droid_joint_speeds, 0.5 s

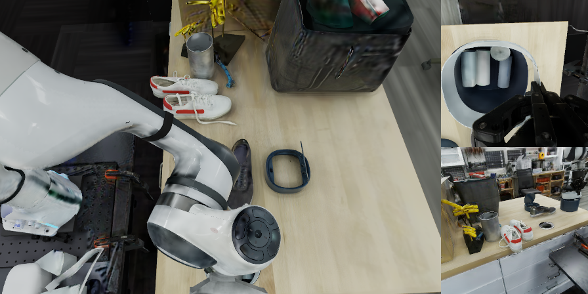R joints 9 12 -31 -126 3 123 -112, 448 -191 149, -23 2 -97, -97 6 23, 3. Camera 481 -261 845, 2 46 -89, 100 -6 -1

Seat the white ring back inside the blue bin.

[-0.01, -0.10, 0.00, -0.25, 0.05, 0.36, -0.06, 1.00]
